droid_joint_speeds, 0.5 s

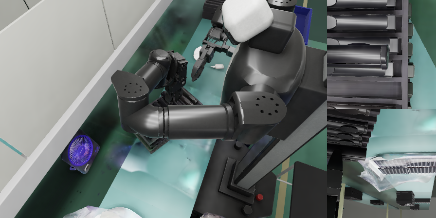R joints -87 -94 119 -127 47 -37 -17, 246 -119 256, 14 93 -33, 5 33 94, 40. L joints -100 26 -109 -115 168 26 71, 291 8 201, 0 0 -100, -47 -88 0, 25. Camera 94 573 1024, 23 -51 -83, -92 -39 -1

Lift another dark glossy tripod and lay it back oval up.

[0.00, 0.04, 0.01, 0.00, -0.02, 0.04, 0.02, 0.55, -0.04, -0.16, 0.04, 0.28, -0.33, 0.91, -0.28, 0.87]
